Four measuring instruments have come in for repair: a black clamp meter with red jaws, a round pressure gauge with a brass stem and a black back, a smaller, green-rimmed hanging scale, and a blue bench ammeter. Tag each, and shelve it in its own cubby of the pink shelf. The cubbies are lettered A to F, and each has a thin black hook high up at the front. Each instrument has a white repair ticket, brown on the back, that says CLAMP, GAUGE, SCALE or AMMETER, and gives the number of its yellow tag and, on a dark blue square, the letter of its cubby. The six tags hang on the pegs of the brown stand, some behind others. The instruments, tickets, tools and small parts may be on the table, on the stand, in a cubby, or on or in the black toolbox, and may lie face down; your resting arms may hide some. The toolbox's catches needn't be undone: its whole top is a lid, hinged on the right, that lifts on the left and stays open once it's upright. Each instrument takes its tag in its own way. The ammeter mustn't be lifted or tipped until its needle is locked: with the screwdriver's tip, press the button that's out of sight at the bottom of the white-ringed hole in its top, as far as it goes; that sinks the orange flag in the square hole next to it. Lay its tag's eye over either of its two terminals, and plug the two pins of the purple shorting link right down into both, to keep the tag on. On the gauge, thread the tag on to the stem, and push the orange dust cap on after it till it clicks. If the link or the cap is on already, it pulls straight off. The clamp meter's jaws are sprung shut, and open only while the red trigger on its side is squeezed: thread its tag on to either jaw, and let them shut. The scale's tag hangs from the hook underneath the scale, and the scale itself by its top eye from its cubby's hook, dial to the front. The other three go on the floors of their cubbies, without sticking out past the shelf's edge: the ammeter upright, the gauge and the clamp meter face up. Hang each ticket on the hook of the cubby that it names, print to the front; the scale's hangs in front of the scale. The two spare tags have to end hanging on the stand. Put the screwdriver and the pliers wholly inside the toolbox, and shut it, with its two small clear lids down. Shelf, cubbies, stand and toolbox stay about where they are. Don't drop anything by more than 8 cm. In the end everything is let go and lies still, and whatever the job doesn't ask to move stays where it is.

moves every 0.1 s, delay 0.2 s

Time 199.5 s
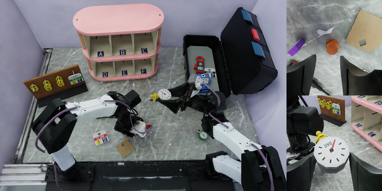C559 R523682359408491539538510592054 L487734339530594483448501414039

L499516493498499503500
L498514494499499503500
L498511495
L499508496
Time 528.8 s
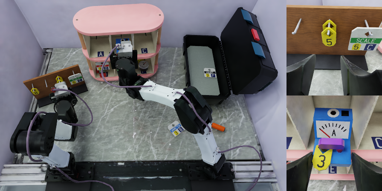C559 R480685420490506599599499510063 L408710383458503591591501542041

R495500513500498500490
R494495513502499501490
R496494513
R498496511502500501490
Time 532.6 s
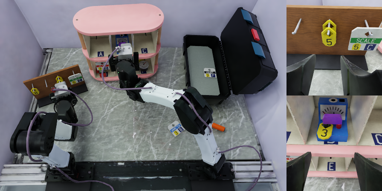C559 R481686415489507599599497511073 L408710383458503591591501542041

R504487483
R505487486
R504486489501501503500
R504487489
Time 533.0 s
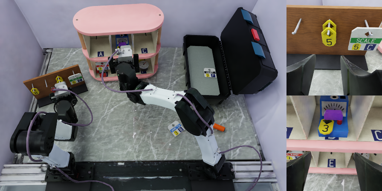C559 R481686413488507599599497512073 L408710383458503591591501542041

R504488489
R504488489
R503488490
R502492494
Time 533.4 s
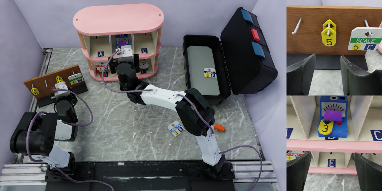C559 R481685412488506599599497512073 L408710383458503591591501542041

R501499498
R501507500
R500509501
R500508501
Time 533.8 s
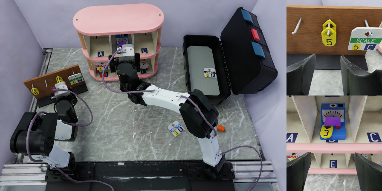C559 R482681410489505599599500511073 L408710383458503591591501542041

R499506501
R499506501
R499505501
R499505501
R499505501
R499505501
R499505501
R499505501
R499505501
R499504501
R499503501
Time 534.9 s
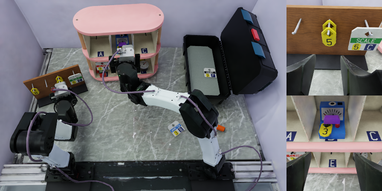C559 R482682410489505599599500511073 L408710383458503591591501542041

hold
hold
R500498500
R500498500
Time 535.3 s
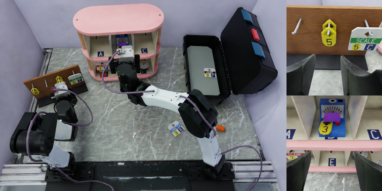C559 R482684410489506599599499511074 L408710383458503591591501542041

R504511490492495499507
R509523479483491497507
R526534463473488492506
R541532450467488488500
R554526443464488487500
R561528442462488485500
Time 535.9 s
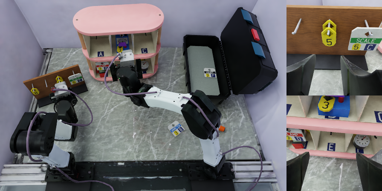C559 R487695400481532593597492523080 L408710383458503591591501542041

R563539439459487482500
R564549435457486480500
R563552431456485479500
R564549429456484480500
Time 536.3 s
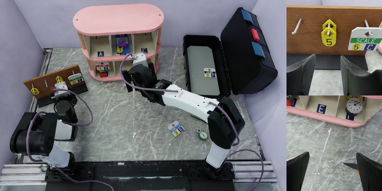C559 R502701387479560577593489534080 L408710383458503591591501542041

R563543429457484482500
R562538429457484483500
R561536432459485484500
R561533434461485484500
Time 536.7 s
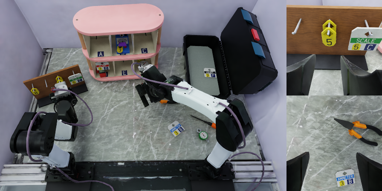C559 R520715370485589544587490549080 L408710383458503591591501542041

R556534443467489486500
R552536451472492488500
R544531457479495491500
R539526459484496494500
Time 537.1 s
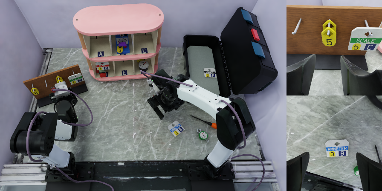C559 R536725356496599513581496558080 L408710383458503591591501542041

R526514470490497497500
R514503482495497499500
R505495494
R503494496
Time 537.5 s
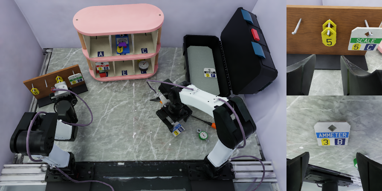C559 R545733346502600500580498560080 L408710383458503591591501542041

R503494496
R503495496
R503495496
R503498495
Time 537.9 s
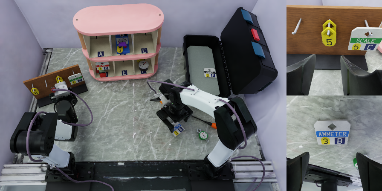C559 R545732346501600501579498561080 L408710383458503591591501542041

R504500495
R503502495
R502501497
hold
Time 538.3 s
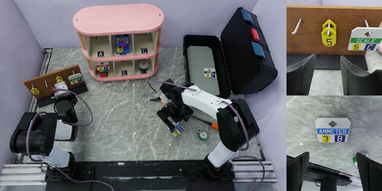C559 R545731345501600500579499562080 L408710383458503591591501542041

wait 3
R498504503501501501500
R496508506502501502500
R496512506
R495515507
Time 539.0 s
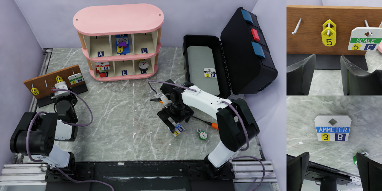C559 R546731345501600499579500561080 L408710383458503591591501542041

R495516508
R495517507
R496518507
R496518507
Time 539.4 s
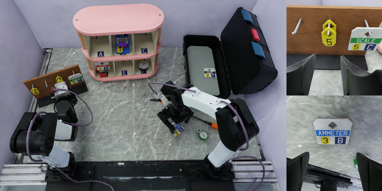C559 R546734345500600500579500561080 L408710383458503591591501542041

R496517507
R495517507
R495515506
R497514504
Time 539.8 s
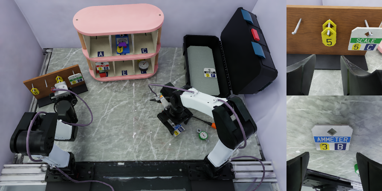C559 R546738345500600500579500561080 L408710383458503591591501542041

R498513503500500500500
R499513501
R498511503
R498509503
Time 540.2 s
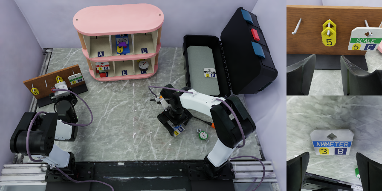C559 R546740345501600499579500561080 L408710383458503591591501542041

R497507504
R497506504
R497506503
R497506503
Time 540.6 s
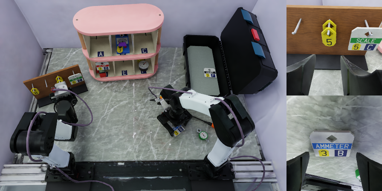C559 R546741345501600500579500561080 L408710383458503591591501542041

R498505503
R498503502
R498503502
R498503502
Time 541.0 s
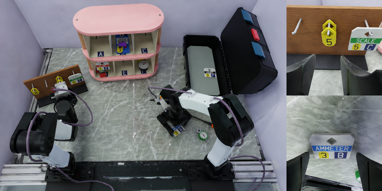C559 R546742345501600500579500561080 L408710383458503591591501542041

R498503502500500500460
R499503502500500500460
R498503501500500501460
R497502501500500501460
R497502501500500501460
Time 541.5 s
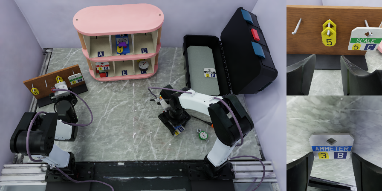C559 R546742346501600500579499561063 L408710383458503591591501542041

R497502501500500501460
R497502501
R497502501
R497502501
R497502501
R497502501
R497502501
R497502501
R497502500
R498490501500503500490
R498478502501506499490
R486461520512509503490
R474446538524511507490
